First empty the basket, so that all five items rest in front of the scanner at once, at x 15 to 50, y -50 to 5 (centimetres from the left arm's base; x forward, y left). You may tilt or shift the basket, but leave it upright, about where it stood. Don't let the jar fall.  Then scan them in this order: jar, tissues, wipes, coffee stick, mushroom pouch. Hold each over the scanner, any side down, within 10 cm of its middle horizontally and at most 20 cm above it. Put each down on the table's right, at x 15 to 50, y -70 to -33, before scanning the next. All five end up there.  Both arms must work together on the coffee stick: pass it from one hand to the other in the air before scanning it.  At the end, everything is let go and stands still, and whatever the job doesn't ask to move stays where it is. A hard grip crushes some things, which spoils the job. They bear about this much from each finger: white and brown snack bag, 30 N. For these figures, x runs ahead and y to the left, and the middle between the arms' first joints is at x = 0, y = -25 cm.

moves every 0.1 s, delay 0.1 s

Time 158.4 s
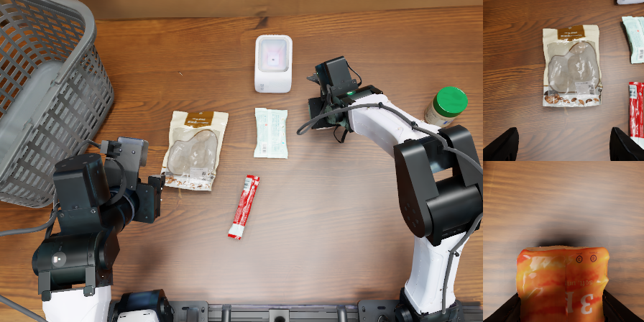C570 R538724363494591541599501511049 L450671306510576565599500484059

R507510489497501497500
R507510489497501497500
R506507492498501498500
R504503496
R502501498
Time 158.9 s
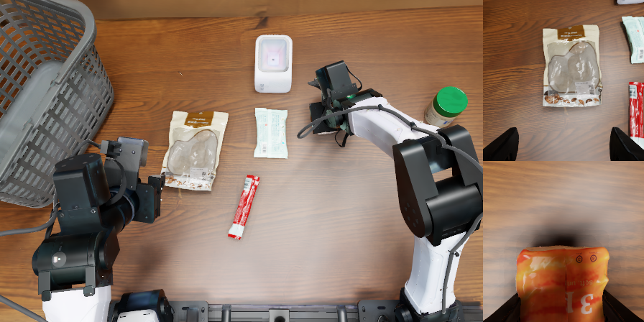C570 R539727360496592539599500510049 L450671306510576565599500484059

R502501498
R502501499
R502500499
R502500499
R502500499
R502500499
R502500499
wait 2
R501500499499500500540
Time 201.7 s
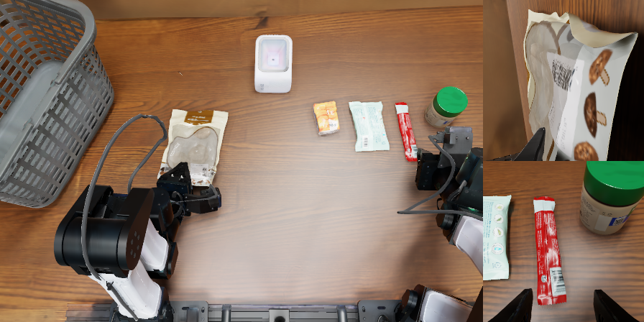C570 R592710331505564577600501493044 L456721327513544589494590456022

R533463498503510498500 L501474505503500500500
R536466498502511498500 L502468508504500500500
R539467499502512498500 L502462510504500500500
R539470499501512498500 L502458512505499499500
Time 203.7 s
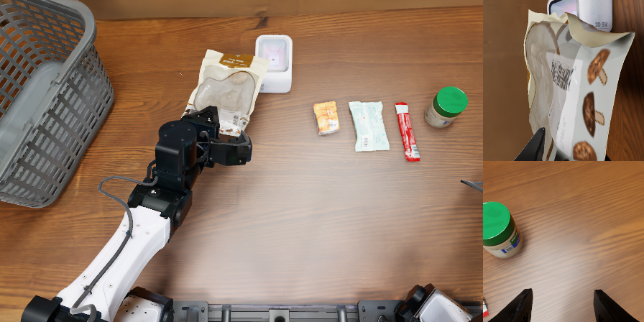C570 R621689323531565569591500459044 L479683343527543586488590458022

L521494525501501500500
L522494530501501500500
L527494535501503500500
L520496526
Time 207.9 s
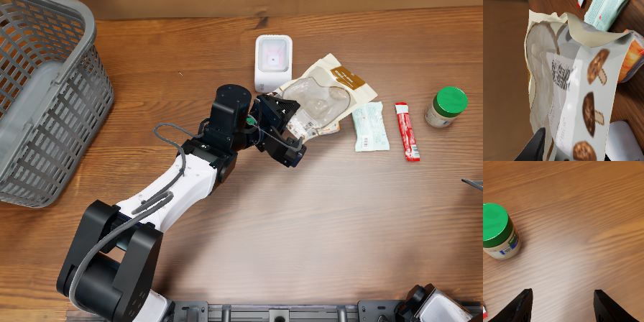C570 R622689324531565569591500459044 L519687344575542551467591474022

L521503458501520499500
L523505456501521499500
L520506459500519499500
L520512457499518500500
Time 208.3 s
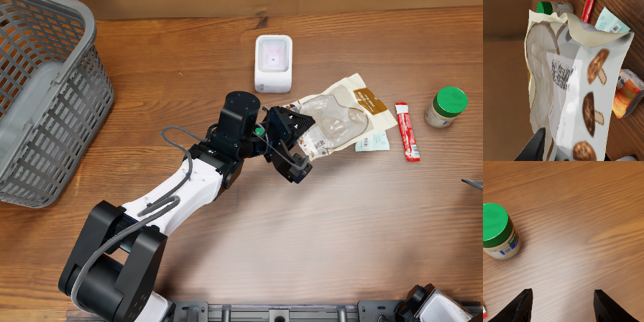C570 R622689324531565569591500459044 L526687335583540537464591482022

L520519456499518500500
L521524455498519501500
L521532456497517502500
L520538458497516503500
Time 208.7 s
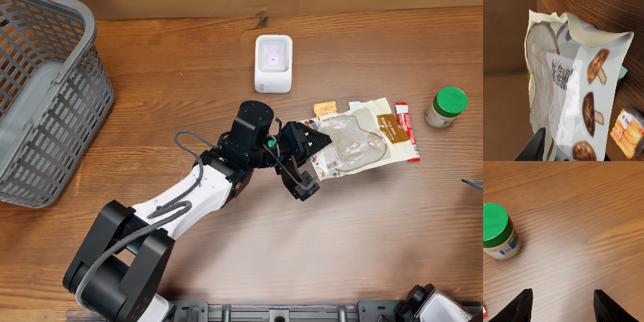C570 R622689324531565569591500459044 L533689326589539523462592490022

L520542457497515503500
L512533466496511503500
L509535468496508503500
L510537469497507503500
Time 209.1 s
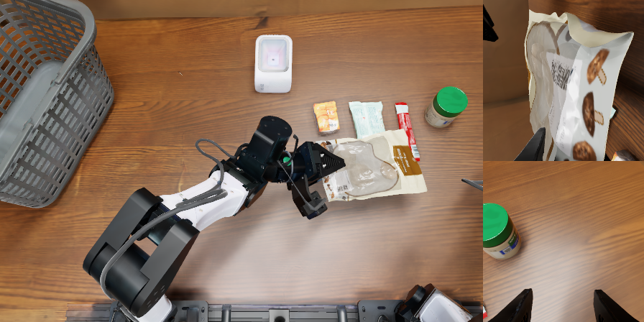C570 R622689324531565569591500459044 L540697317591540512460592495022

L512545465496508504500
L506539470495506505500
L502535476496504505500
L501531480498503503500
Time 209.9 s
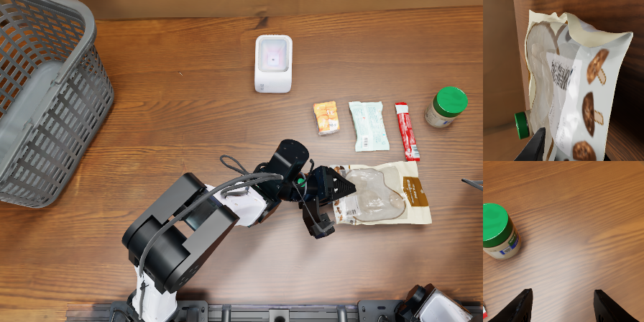C570 R622689324531565569591500459044 L547712308591541503459591498022

L494522487497500504500
L494522488498500503500
L494522488498500503500
L493524487497500504500
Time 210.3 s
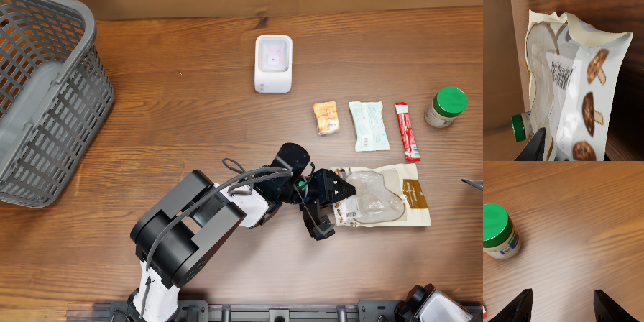C570 R622689324531565569591500459044 L548715308591541503459591499022

L493523486497500504500
L493520486497500504500
L493517487497501504500
L494514488497501503500
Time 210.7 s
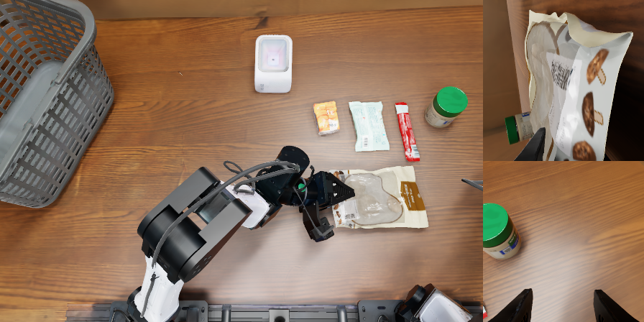C570 R622689324531565569591500459044 L547718308591542503458591499022

L494513488497501503500
L494512488497500503500
L494511488497500503500
L495509490498500502500
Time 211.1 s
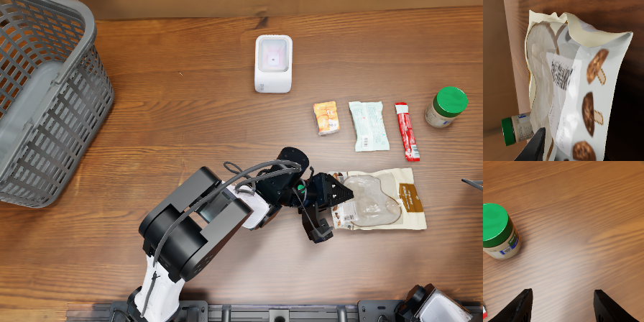C570 R622689324531565569591500459044 L547719307590543502457590498022

L497506494
L498503498
L499502499
hold
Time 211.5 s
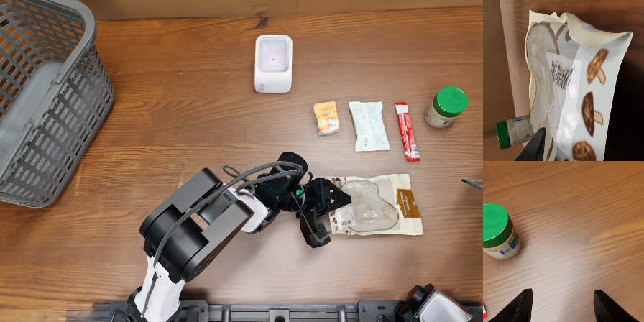C570 R622689324531565569591500459044 L546721305590544502456590497022

hold
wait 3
L499501499499500501529
L499501500499500500529
L500501500500500500516
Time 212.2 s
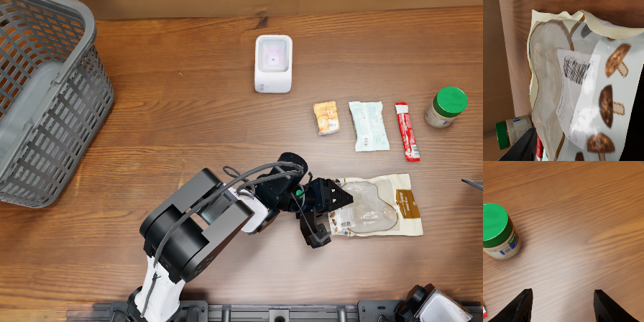C570 R622689324531565569591500459044 L546721305590544502456590497042

hold
hold
hold
L494503500500498501500
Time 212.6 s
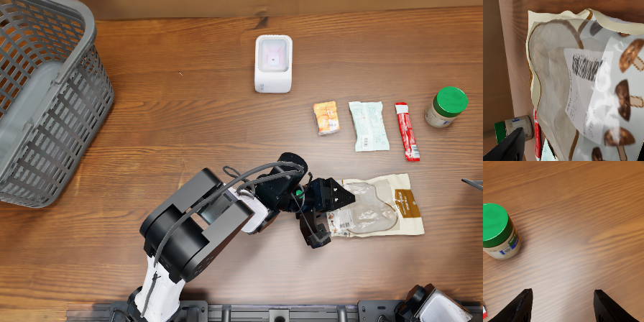C570 R622689324531565569591500459044 L546721305590544502456590497051

L487506500500496502500
L481504500500494504500
L480499504500493506500
L478496505500492508500
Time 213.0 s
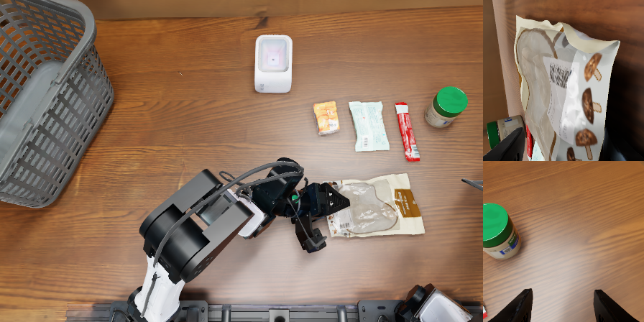C570 R622689324531565569591500459044 L543724303588547502453588495051

L476495507501491509500
L475495509502490509500
L475494510502490509500
L476492511503490509500
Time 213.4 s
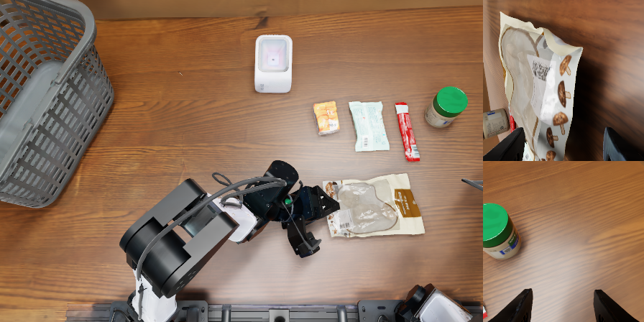C570 R622689324531565569591500459044 L536724301583556506445583488051

L476491511503490509500
L474483512503489509500
L473475512503488510500
L477456512504489507500
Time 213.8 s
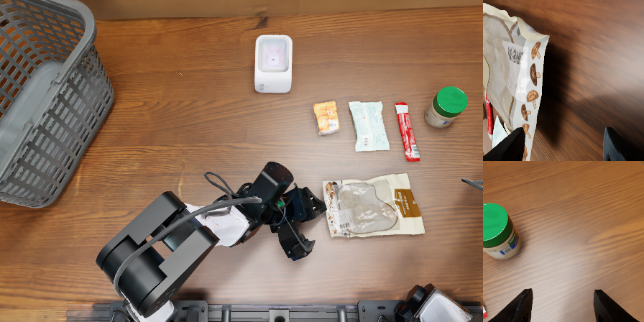C570 R622689324531565569591500459044 L528724300573567510435574481051

L482440513505490504500
L489432515507491500500
L496429519508492497500
L498437519507493497500
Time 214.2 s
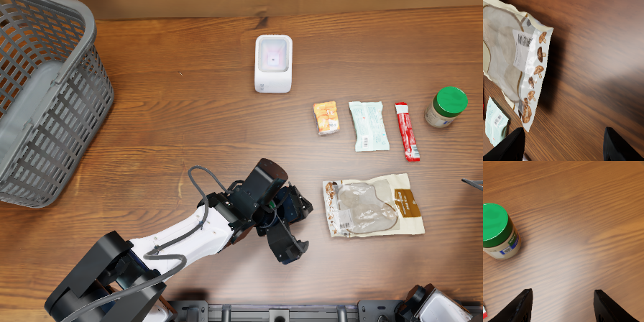C570 R622689324531565569591500459044 L520712298565575514429566474051

L497446516506493497500
L499459515506495497500
L501469514506496496500
L502476514506497496500
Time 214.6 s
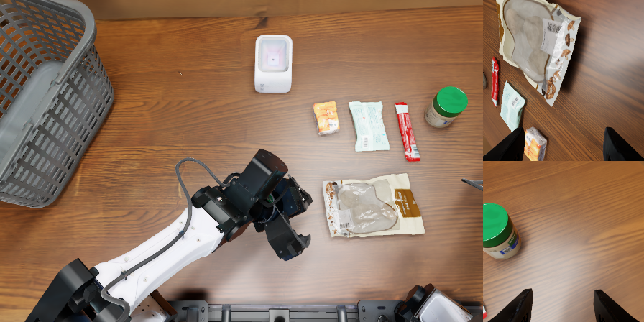C570 R622689324531565569591500459044 L519702299563576517429565472051

L502478512505498496500
L502478512505498496500
L502478511505498496500
L502481509504498496500
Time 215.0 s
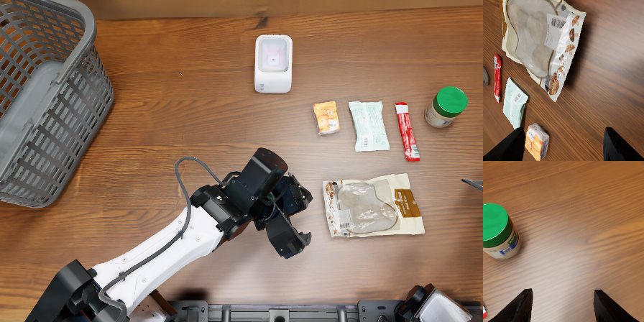C570 R622689324531565569591500459044 L519701301563575519430566472051

L501487506503499498500
L500495503
hold
hold
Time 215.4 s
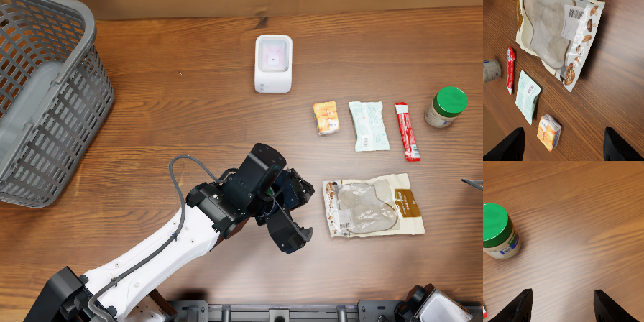C570 R622689324531565569591500459044 L519697303565573522432569474051

hold
hold
hold
hold
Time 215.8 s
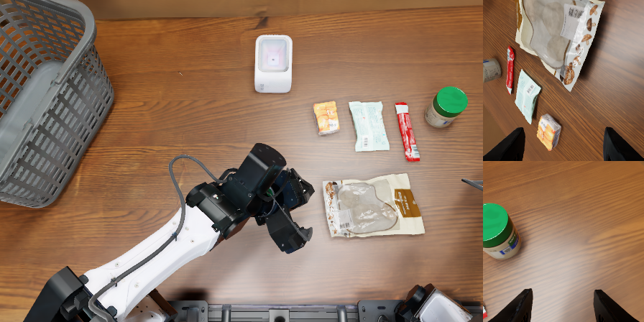C570 R622689324531565569591500459044 L519697303565573522432568474051

hold
hold
hold
hold
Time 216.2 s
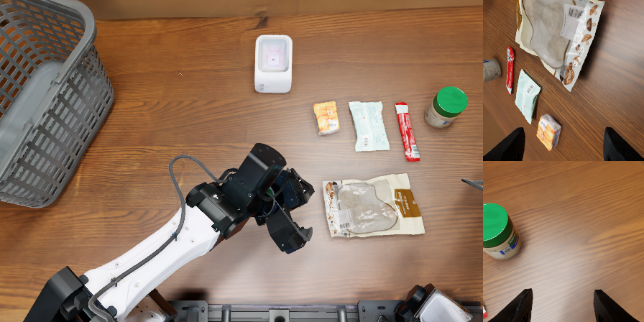C570 R622689324531565569591500459044 L519697303565573522432568474051

hold
hold
hold
hold
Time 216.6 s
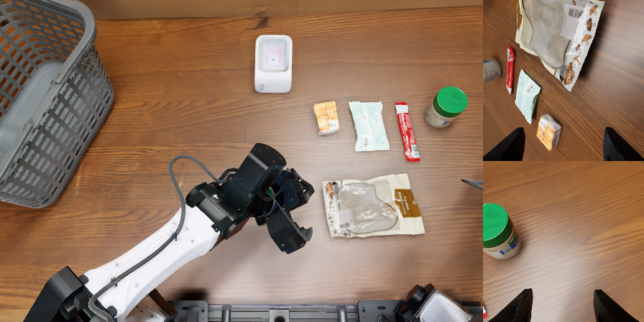C570 R622689324531565569591500459044 L519697303565573522432568474051

done
